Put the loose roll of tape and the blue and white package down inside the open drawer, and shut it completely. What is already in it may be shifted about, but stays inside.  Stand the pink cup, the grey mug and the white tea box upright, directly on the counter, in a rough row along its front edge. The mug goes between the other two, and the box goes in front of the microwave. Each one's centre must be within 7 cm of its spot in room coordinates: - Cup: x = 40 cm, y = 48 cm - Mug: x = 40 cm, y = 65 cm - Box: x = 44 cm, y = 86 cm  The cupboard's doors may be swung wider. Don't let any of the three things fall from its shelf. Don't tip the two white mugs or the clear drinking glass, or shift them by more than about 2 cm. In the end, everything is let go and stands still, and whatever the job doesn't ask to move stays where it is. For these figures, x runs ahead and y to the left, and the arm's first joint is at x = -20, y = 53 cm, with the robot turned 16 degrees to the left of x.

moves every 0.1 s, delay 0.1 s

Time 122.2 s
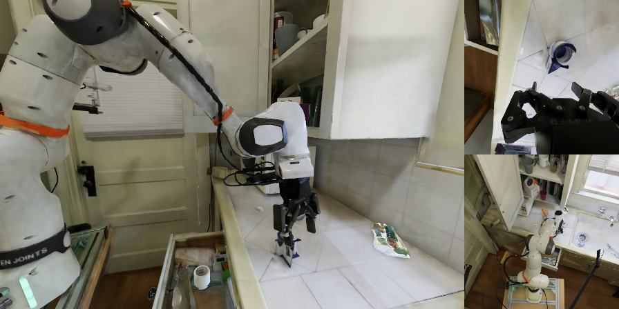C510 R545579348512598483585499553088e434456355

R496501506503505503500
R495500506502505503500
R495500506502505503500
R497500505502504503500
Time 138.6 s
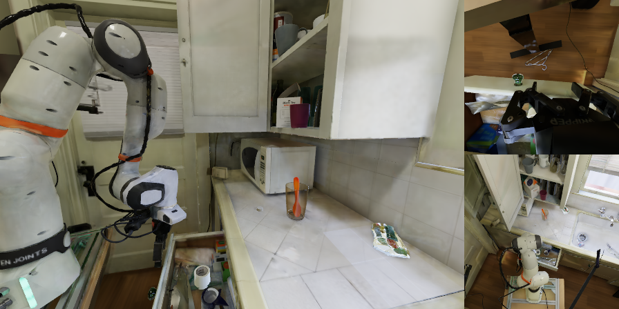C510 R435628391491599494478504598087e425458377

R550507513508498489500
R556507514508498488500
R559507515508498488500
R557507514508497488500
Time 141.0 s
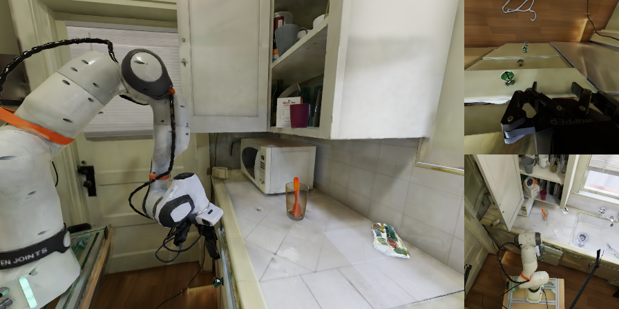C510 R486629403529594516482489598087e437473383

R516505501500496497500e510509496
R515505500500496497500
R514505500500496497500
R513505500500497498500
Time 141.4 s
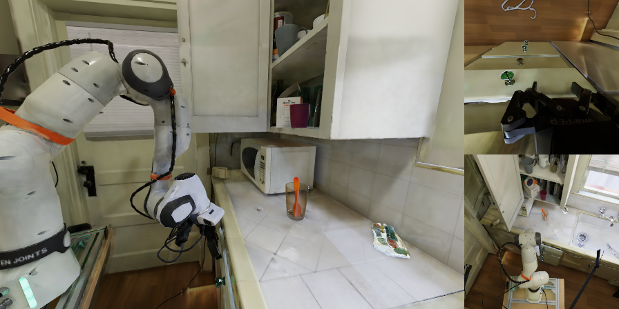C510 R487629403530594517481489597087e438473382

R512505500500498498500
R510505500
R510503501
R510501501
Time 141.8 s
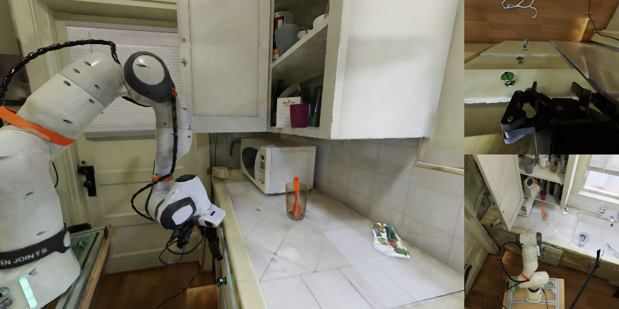C510 R488630403530594517479489597087e439475382

R510499502
R510499502
R510498502
R497494499499498500500
R484490497498497502500
R470480494496496504500
R457469492495496506500
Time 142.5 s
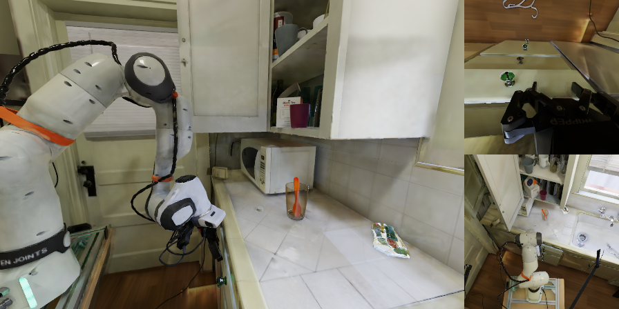C510 R487630403530594517477490597087e438473381

R455449491495495506500
R458433491495495506500
R466419490495495504500
R471436489496497504500
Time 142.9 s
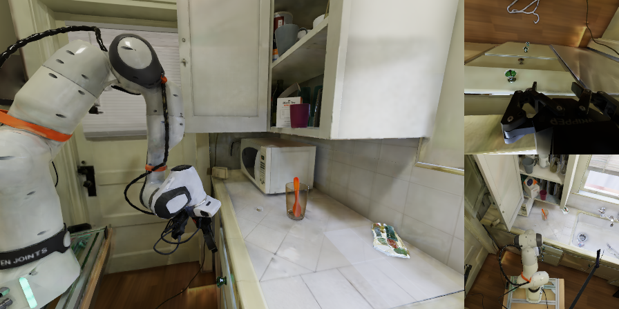C510 R482617404527595516473491596087e430462376

R472434488496496504500
R474433489496496504500
R478426489496495503500
R483420491497495501500
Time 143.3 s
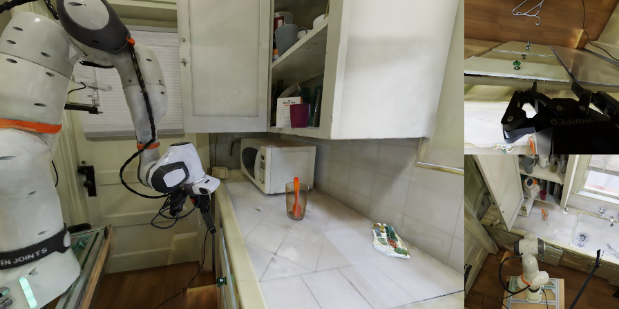C510 R481598404526595515470493595087e414447363

R485418491498495500500
R490420491498495499500
R494423492499495499500
R500427494499496498500
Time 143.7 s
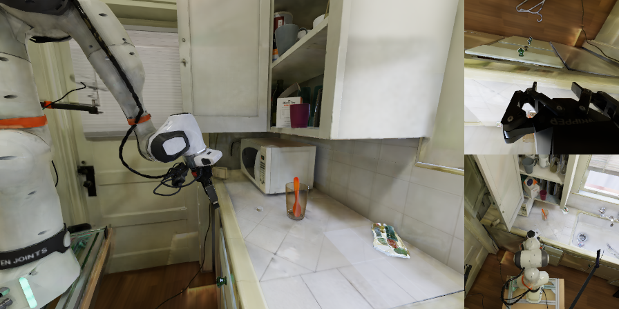C510 R485574404529594516466495594087e397439348

R506430496499497497500
R512434500499497497500
R517437501499497497500
R520439502499497496500
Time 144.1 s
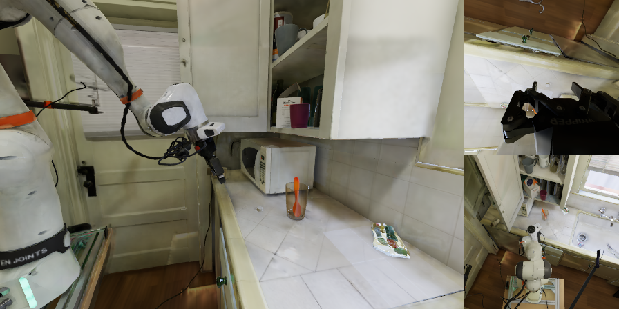C510 R492551405535592518463496593087e385438338

R522440502499498496500
R523441503499498497500
R524442504499498497500
R527443505499498497500
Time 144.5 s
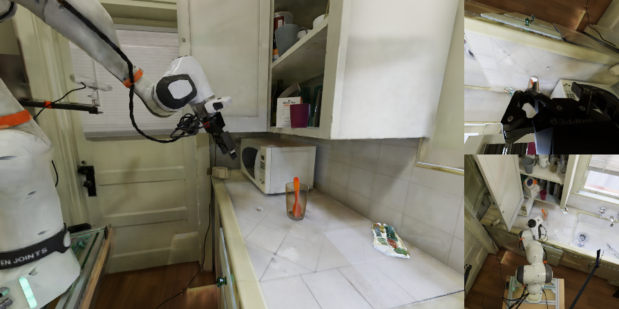C510 R503530407543588520461498592087e382438335

R530445506500498497500
R534448507500498497500
R538452508500499498500
R543456510500500498500
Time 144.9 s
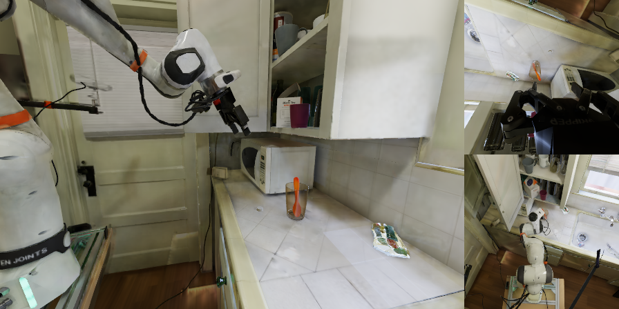C510 R514510408550584523459499591087e383438335

R547459512500500499500
R552463513500500499500
R555465514500501499500
R559468514500501499500
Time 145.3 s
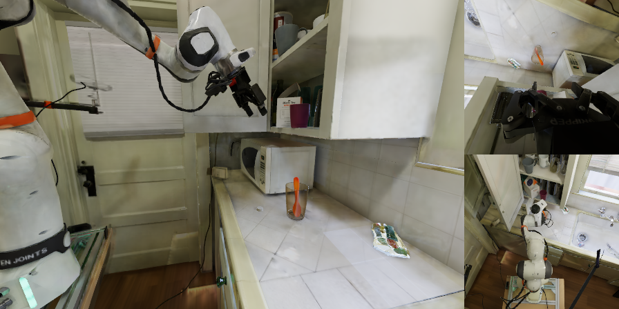C510 R530495410555580525459500591087e390438340

R561470515500502498500
R552478513
R540487512
R527493510499501502500
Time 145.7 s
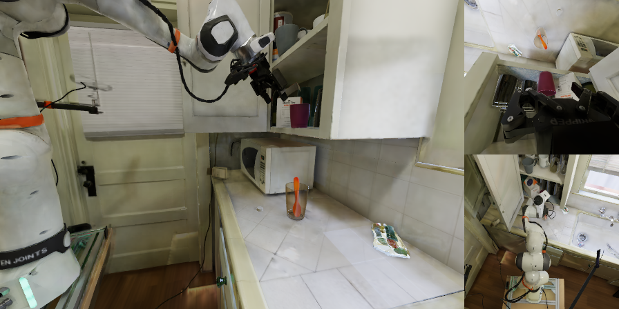C510 R547485413559576525461500592087e399439348

R519496508
R513498505
R509500503499500503500
R507501502499500503500
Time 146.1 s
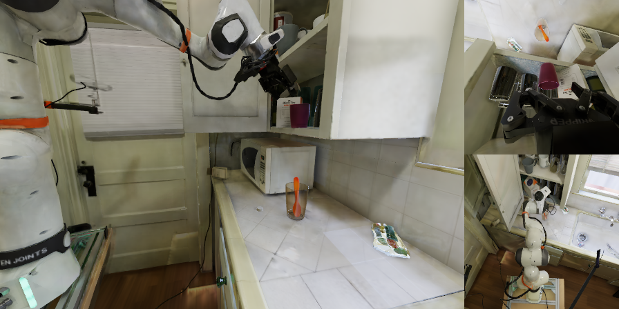C510 R553482415561575525461500592087e405441352

R505502502499501503500
R505502502499501503500
R505502501499501503500
R502504501499501504500
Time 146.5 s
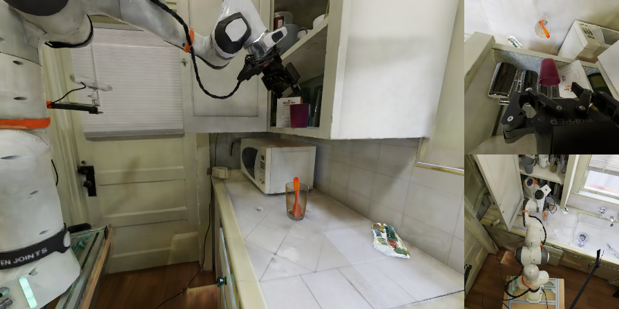C510 R555480415562574525461501592087e406442354

R500506500499500504500
R498507499499500504500
R497507499499500504500
R496507498499501504500
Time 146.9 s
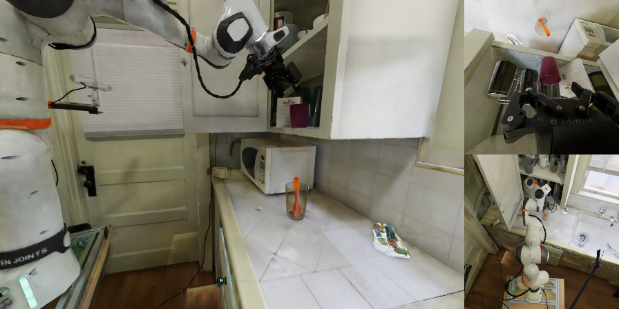C510 R556480416562574525461501592087e407442355

R496507499499501504500
R497506499499500503500
R498504501
R498502501
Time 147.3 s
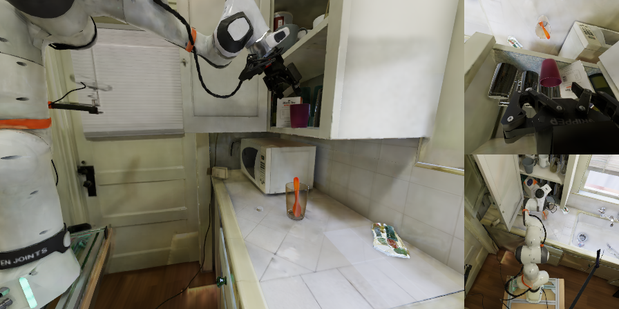C510 R556482415560576524462500592087e408442355

R498500502
hold
hold
hold
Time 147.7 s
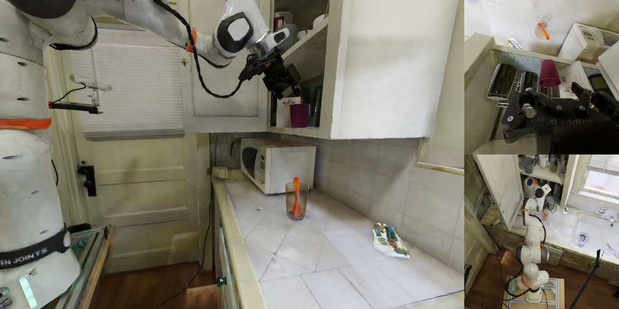C510 R555482416559577525461500592087e408442355

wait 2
R502505496500492500500
R504510494500484500500
R507515489500478500500
R509518486500475500500
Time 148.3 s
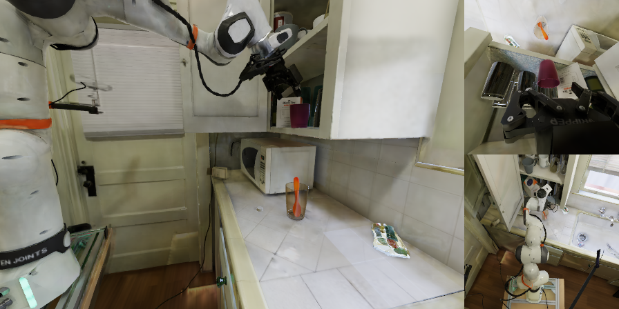C510 R556483415555577533450499586087e409443355

R516522495499479499500
R522523505499484499500
R523521511499490499500
R523519515499494499500
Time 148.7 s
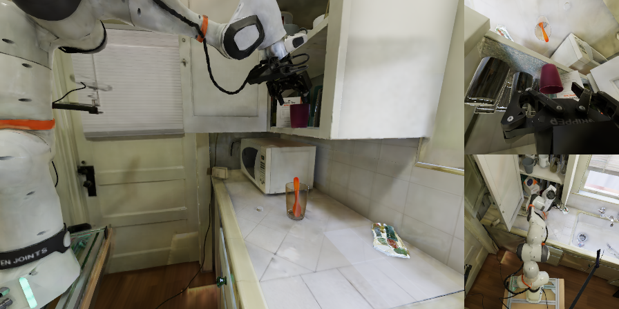C510 R559490414548577543434499575087e413444357

R522516514
R519512512
R517509509
R515507506
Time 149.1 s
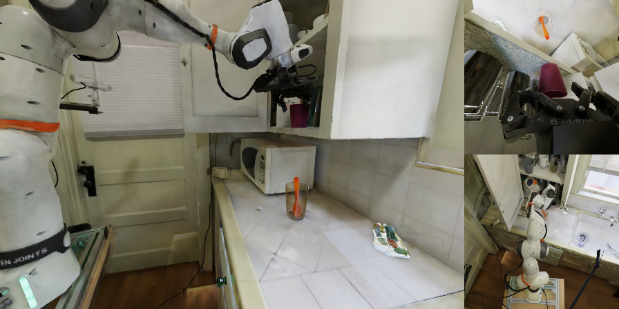C510 R564494419547577543432500573087e418448360

R513505504
R512505503
R512505502
R512505502
